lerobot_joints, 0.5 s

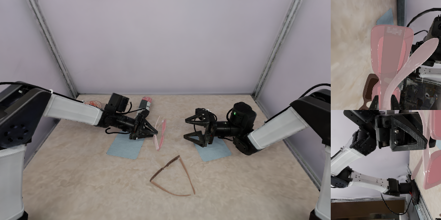R joints 27 113 44 68 -63 90, 306 -78 157, 1 100 -1, -2 -1 -100, 79. L joints -28 120 71 3 59 -48, 345 51 90, -10 -92 -37, -3 -37 93, 11. Camera -87 3 579, 76 0 -64, 0 -100 0
{"right_j1.pos": 26.7, "right_j2.pos": 113.0, "right_j3.pos": 43.6, "right_j4.pos": 68.2, "right_j5.pos": -63.0, "right_j6.pos": 89.8, "right_grip.pos": 84, "left_j1.pos": -28.0, "left_j2.pos": 119.9, "left_j3.pos": 70.6, "left_j4.pos": 3.0, "left_j5.pos": 59.3, "left_j6.pos": -48.1, "left_grip.pos": 12}

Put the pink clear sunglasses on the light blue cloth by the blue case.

{"right_j1.pos": 26.7, "right_j2.pos": 113.0, "right_j3.pos": 43.6, "right_j4.pos": 68.2, "right_j5.pos": -63.0, "right_j6.pos": 89.8, "right_grip.pos": 82, "left_j1.pos": -30.8, "left_j2.pos": 123.0, "left_j3.pos": 59.4, "left_j4.pos": 63.3, "left_j5.pos": 59.0, "left_j6.pos": -90.9, "left_grip.pos": 6}
